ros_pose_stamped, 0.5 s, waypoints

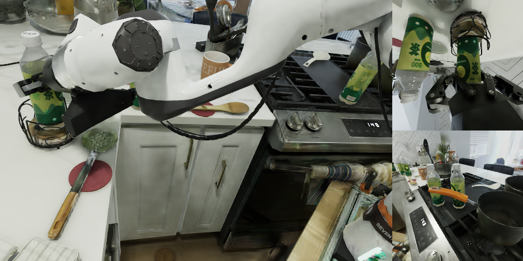R 747 459 146, 84 11 -53, -13 99 -1, 62. Camera 210 625 461, 44 -64 -63, -74 -66 15
pose: {position: {x: 0.7472, y: 0.4589, z: 0.1461}, orientation: {x: -0.059, y: 0.874, z: 0.030, w: 0.482}}
gripper: {position: 0.0622}

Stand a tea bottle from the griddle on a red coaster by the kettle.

pose: {position: {x: 0.7458, y: 0.4587, z: 0.1460}, orientation: {x: -0.057, y: 0.874, z: 0.032, w: 0.481}}
gripper: {position: 0.0886}
